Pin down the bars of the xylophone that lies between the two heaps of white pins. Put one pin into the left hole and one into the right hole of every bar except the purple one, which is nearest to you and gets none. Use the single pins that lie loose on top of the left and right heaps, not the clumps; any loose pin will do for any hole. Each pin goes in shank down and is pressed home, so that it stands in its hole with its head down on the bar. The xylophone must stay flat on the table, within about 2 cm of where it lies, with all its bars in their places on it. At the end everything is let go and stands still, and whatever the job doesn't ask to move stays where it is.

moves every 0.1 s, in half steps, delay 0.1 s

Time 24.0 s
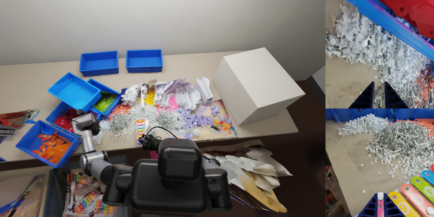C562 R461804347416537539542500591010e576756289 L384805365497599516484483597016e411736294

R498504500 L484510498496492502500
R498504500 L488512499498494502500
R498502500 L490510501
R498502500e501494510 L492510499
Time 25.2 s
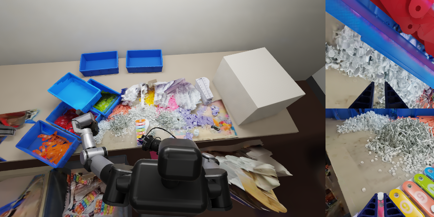C562 R461807347416537539542500591010e575756291 L380811365496599513478487597016e411733299

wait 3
R502504500 L500504502
R504508500 L500508502
R506512499 L500512502
R504508500 L500508500
R502508500 L500508500
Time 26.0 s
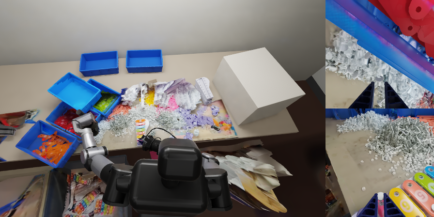C562 R461808347416537539542500591010e575756291 L380812366496599513478486596016e412732300

R500508500 L498510500
R500508500 L500510500
R500508500 L500508502
R498510500 L500508502
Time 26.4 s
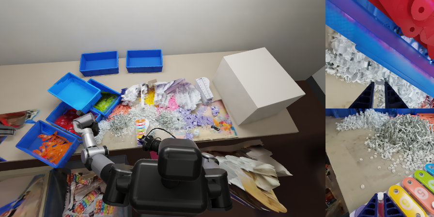C562 R461810347416537539542500591010e575756291 L380814366496599513477487596016e412732301

R498512500 L500506500500500500484
R500512500 L500502498500500500484
R500508500 L500500498500500500491
L500500500500500500491
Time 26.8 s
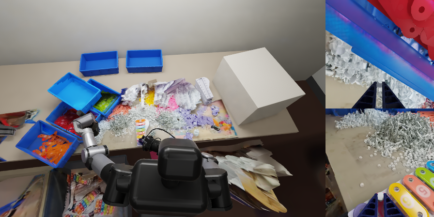C562 R461812347416537539542500591010e574756291 L380815366496599513478486597010e413732302

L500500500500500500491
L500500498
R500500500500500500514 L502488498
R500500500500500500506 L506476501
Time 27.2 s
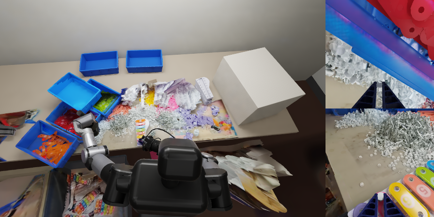C562 R461812347416537539542500591011e574756291 L380814366496599513478487597010e412733301

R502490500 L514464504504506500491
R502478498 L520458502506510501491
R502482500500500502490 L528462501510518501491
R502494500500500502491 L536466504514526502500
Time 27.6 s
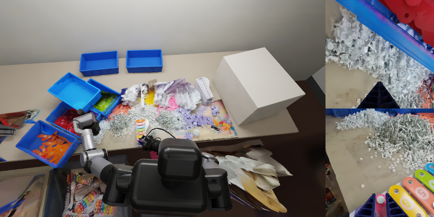C562 R461809347416537539542500591012e575756291 L384807366497599516483484597000e411735296

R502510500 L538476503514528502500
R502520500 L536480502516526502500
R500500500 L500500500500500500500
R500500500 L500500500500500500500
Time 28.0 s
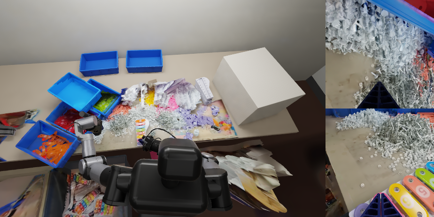C562 R461811347416537539542500591004e575756291 L391803366499597524498476597000e410739288

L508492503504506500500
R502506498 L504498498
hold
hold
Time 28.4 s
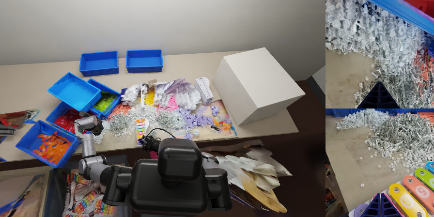C562 R461811347416537539542500591004e574756291 L391803367499597525499475597000e410739288

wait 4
R500502500 L504500502500504502514
R500506502 L510502503500510502509
R500506502 L510502503500514504505
L507502505499514506500
R504486500 L503502504499516506500
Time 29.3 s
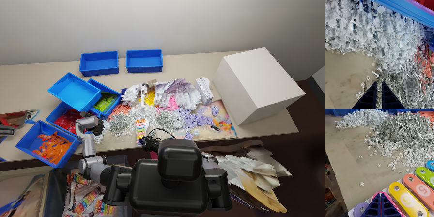C562 R461812347416537539542500591004e575756291 L393804367499597525507475597009e410739288

R510470503 L502500502499516506500
R529458508488504501512 L500500502499514506500
R545456511478508499512 L502502502499516506500
R550460516474510497507 L502502502499516506500
